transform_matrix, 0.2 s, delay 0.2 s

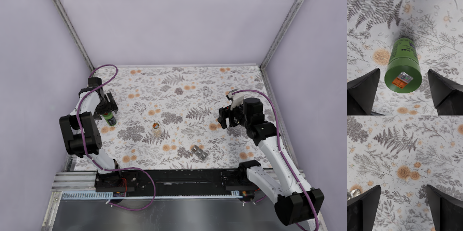R 251 -218 191, 73 37 -58, 44 -90 -2, 74. L 327 382 93, 30 16 -94, 46 -89 -1, 78. Camera -196 25 966, 51 0 -86, -1 -100 -1
right matrix: 0.522 0.445 0.728 0.251 0.243 -0.896 0.373 -0.218 0.818 -0.018 -0.575 0.191; gripper: 0.074
left matrix: 0.837 0.455 0.303 0.327 0.426 -0.890 0.160 0.382 0.342 -0.005 -0.940 0.093; gripper: 0.078

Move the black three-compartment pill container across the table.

right matrix: 0.539 0.620 0.570 0.205 0.428 -0.784 0.449 -0.176 0.726 0.002 -0.688 0.143; gripper: 0.068
left matrix: 0.830 0.455 0.321 0.328 0.424 -0.890 0.167 0.382 0.362 -0.002 -0.932 0.140
